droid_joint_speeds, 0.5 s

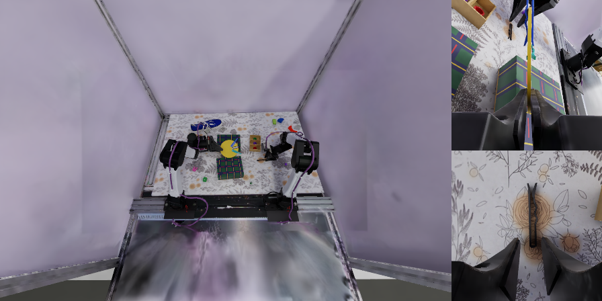R joints -8 111 69 -62 -43 -108, 305 -254 29, -8 70 -71, 100 9 -2, 24. L joints -12 120 50 74 76 -50, 336 57 118, 3 -100 1, -69 -1 72, 3. Camera -169 10 958, 50 2 -86, 0 -100 -2

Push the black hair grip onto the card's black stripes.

[0.00, 0.01, -0.02, 0.03, 0.00, 0.00, 0.72, 0.00, 0.00, 0.00, 0.00, 0.00, 0.00, 1.00]
